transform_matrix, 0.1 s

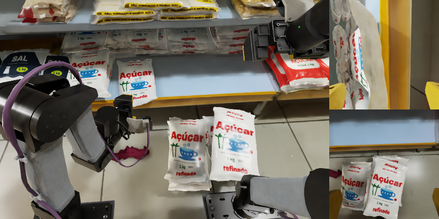R 272 -273 308, 46 1 -89, -1 -100 -1, 91. L 336 80 21, 86 -34 -38, -41 0 -91, 79. Camera -49 -7 603, 54 -4 -84, -7 -100 1
right matrix: 0.889 -0.009 0.458 0.272 -0.014 -1.000 0.009 -0.273 0.458 -0.015 -0.889 0.308; gripper: 0.091
left matrix: -0.307 -0.409 0.860 0.336 -0.941 -0.003 -0.338 0.080 0.141 -0.913 -0.384 0.021; gripper: 0.079

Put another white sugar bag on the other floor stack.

right matrix: 0.890 -0.009 0.457 0.272 -0.016 -1.000 0.010 -0.273 0.457 -0.016 -0.890 0.308; gripper: 0.093
left matrix: -0.304 -0.386 0.871 0.351 -0.944 -0.004 -0.331 0.082 0.132 -0.922 -0.363 0.021; gripper: 0.068
